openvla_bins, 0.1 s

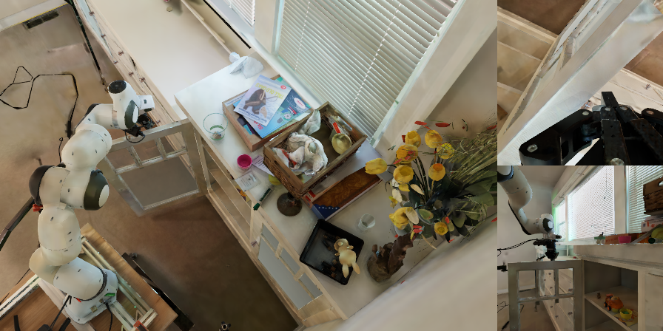R -467 -178 1624, 6 34 94, -88 -42 21, 0. Camera 1245, 0 -45 -89

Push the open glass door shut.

130 132 126 128 128 128 0
